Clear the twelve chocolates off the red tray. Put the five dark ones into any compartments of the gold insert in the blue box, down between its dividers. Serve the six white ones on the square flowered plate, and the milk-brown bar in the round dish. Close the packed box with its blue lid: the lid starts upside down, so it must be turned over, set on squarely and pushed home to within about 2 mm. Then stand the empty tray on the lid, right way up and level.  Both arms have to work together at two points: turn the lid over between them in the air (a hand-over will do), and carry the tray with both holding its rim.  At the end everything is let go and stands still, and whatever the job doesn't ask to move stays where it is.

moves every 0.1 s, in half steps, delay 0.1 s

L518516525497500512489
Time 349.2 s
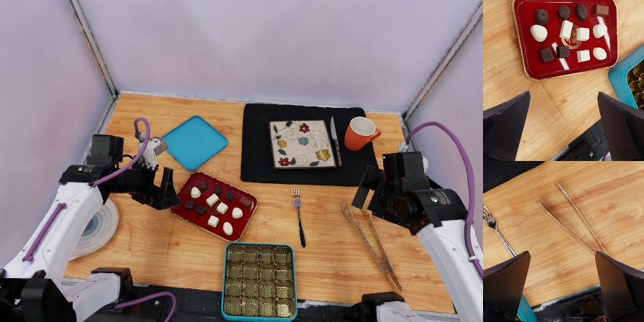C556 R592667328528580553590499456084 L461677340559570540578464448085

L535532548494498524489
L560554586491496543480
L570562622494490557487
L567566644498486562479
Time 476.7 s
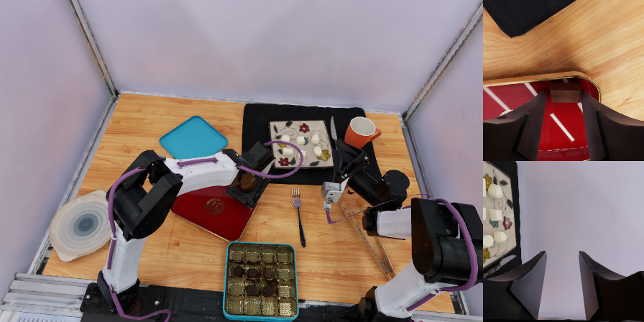C556 R575668375435500576500400500043 L513709353518594529584501445036

L500498502500500500490
L500498502500500500490
L500498500500500500490
L498462500
L496424498
L451398493500488500490
L411380488504476498490
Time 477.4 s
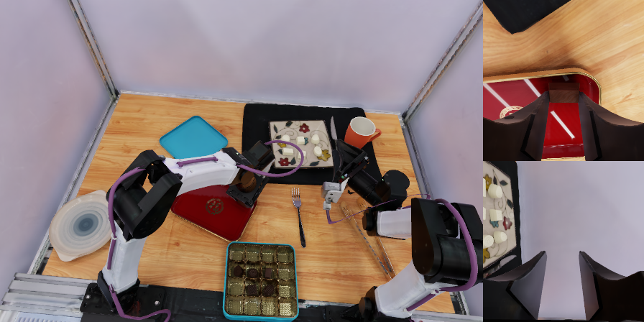C556 R575667375435500576500400501043 L513706352517595528584501446036

L358400477504460496490
L320436472502450498490
L303478465498444502490
L305498463496446502490
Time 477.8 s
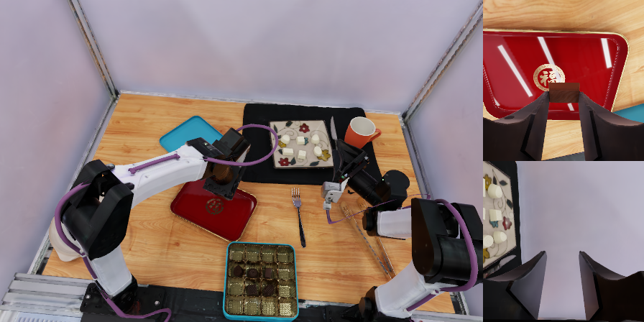C556 R575667375435500576500400500043 L489694350512594533594500465036

L313500464498446502490
L318494468502448500490
L320492468504448500490
L319494466502450500490
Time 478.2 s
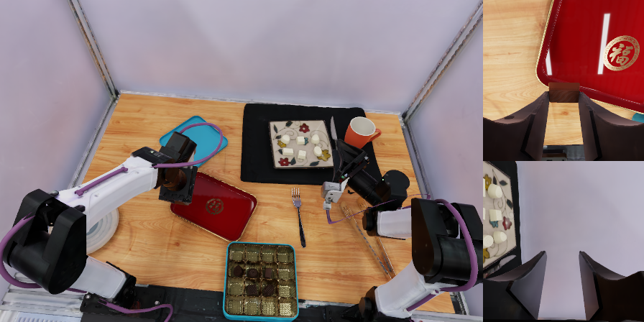C556 R575667375435500576500400500043 L460694346501594535600500496036

L319498462500454502490
L323500457498460500490
L329504455496464500490
L335504455496466498490
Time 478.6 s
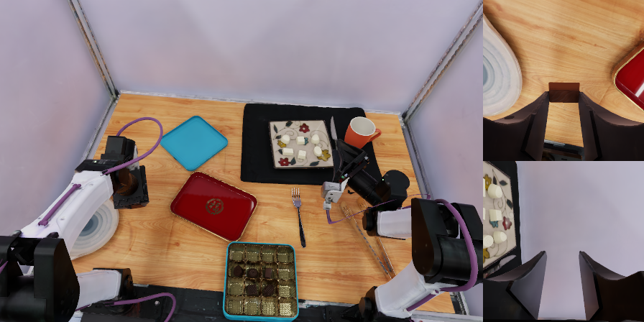C556 R575667375435500576500400500043 L429694342488593535595501530036

L345508458496474498490
L353512463498482496490
L378516476500494496490
L395510495506504498490
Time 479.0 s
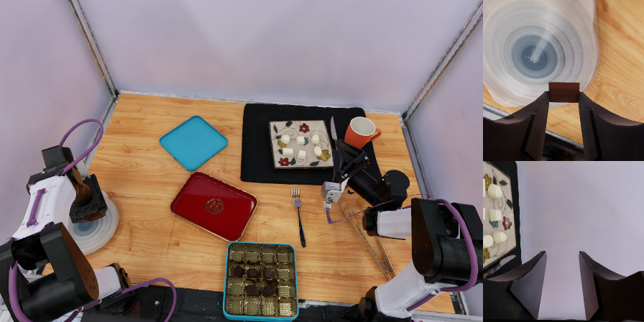C556 R575667375435500576500400500043 L403697333482595525585503552036

L435500516510514501490
L466498526512518503490
L490494527512518503490
L496492524512514503490
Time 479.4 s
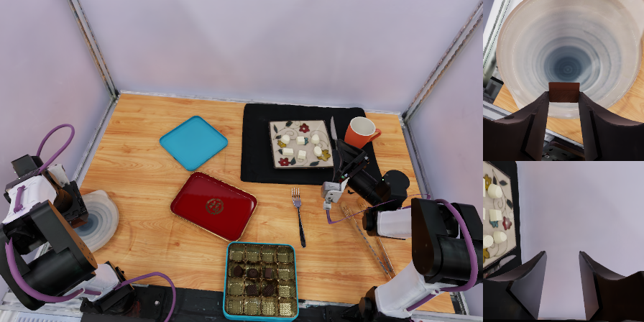C556 R575667375435500576500400500043 L395699333482595526586503551036

L499492518510510501490
L501492516508508501490
L503492514508508499490
L503494512506508500490
